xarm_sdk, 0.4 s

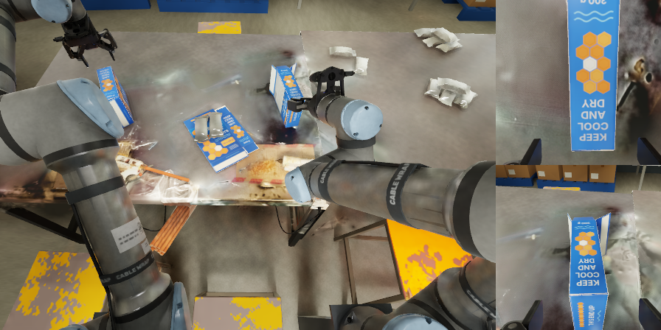R 646 -202 188, 80 14 -58, 17 -99 -1, 88. L 846 498 179, 6 2 -100, -39 92 0, 87. Camera 72 3 740, 52 -3 -86, -3 -100 1
right.set_servo_cartesian([646.2, -202.4, 188.1, -178.9, -54.8, 8.8])
right.set_gripper_position(850)
left.set_servo_cartesian([845.6, 497.7, 178.6, -180.0, 3.8, -157.3])
left.set_gripper_position(844)

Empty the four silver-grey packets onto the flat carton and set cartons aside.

left.set_servo_cartesian([834.5, 497.8, 145.8, -180.0, 3.8, -157.3])
left.set_gripper_position(695)
